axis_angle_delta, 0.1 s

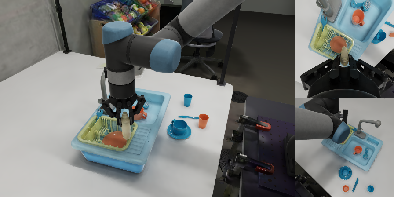R 550 92 180, -1 0 -100, -82 -58 1, 25. Camera 282 541 642, 31 -75 -59, -92 -39 0

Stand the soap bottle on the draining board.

position: -1.6 -0.2 0.2; rotation: 0.00 -0.01 -1.00 10.3; gripper: 0.0
